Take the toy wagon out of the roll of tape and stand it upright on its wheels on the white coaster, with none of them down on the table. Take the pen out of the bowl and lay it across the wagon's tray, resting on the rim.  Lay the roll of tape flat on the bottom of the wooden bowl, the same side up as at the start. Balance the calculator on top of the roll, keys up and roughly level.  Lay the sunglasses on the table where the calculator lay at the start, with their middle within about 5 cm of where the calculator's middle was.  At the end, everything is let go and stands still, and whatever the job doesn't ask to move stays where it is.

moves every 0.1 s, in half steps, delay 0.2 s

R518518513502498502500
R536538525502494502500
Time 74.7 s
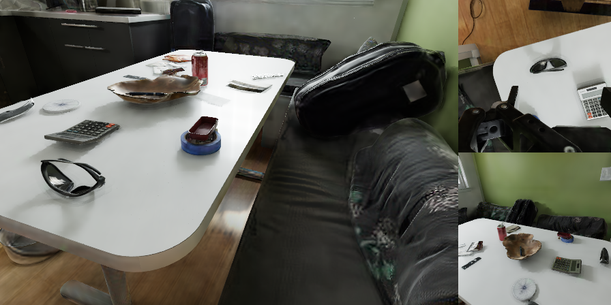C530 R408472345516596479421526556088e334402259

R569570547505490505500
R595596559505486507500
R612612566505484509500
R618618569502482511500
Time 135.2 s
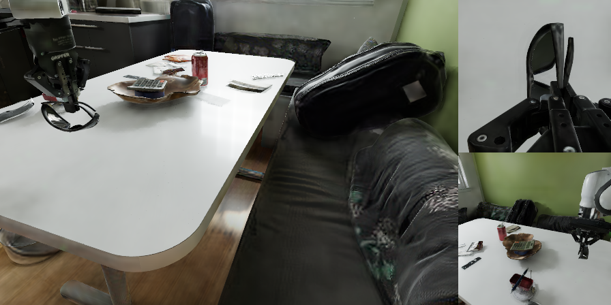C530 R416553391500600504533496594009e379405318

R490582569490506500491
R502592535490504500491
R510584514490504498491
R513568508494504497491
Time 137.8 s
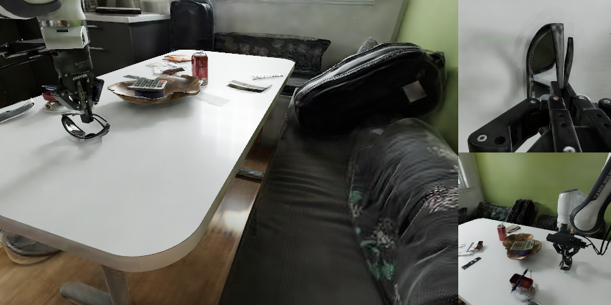C530 R414569403501600499536501593010e383417334

R498498498500500500539
R498498498500500500530
R498498498500500500521
R498498498500500500512
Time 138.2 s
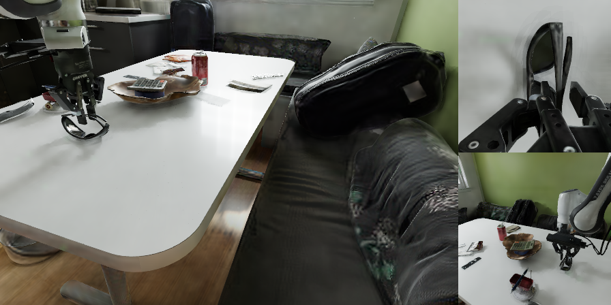C530 R414569403501600499536501593038e383417334

hold
hold
hold
hold
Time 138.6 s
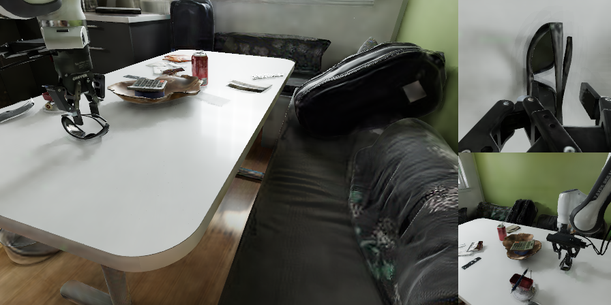C530 R414569403501600499536501593050e383417334

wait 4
R498492500
R498486500
R498464500500500500506
R498444500500500502506
R498412498500500502520
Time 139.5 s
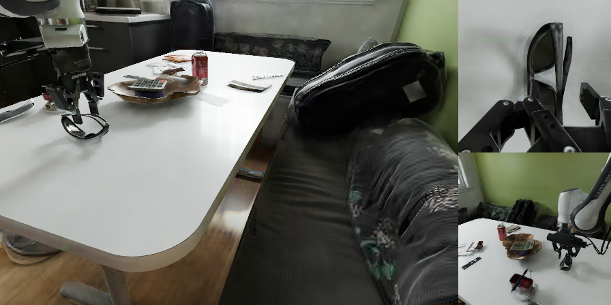C530 R414568403501600500536500593052e382415332

R497386493498500502516
R494368489495500503529
R492358486495500503520
R493398484495500503513
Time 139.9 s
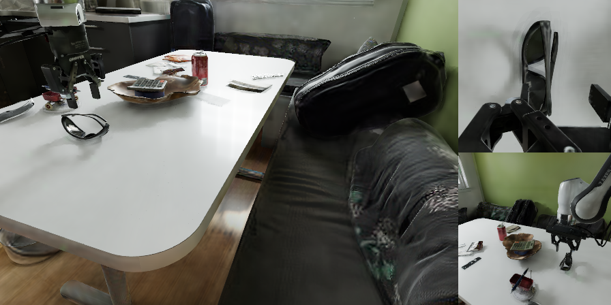C530 R414552405502600501536498593080e379409324

R490442486
R490482486497500506500
R492504488495500505500
R493508493495500505500
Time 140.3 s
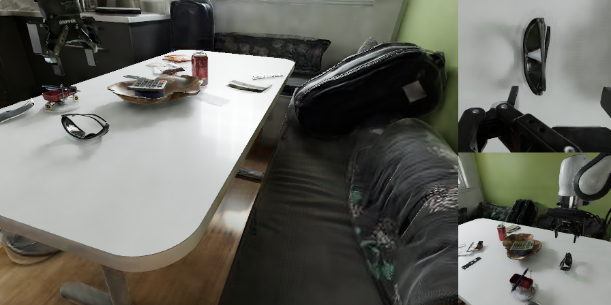C530 R414541403503600501536498593088e375404317

R494506497497500506500
R496504501
R497502504
R499502504
